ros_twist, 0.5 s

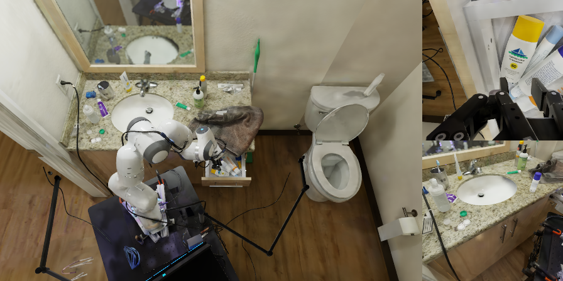R 484 29 -26, 15 -34 -93, 60 78 -19, 33. Camera 160 -505 1518, 21 41 -89, 89 -45 0

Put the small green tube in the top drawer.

twist: {linear: {x: 0.024, y: 0.172, z: 0.229}, angular: {x: 0.15, y: -0.01, z: -0.24}}
gripper: {position: 0.038}
